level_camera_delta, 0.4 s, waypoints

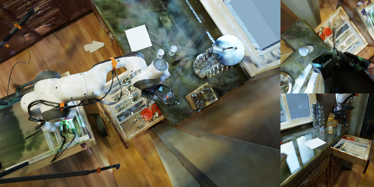R 56 1128 126, -9 96 -26, -98 -5 17, 7. Camera 1247, 0 99 10, 100 0 0

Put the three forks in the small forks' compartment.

R368557515499552495493
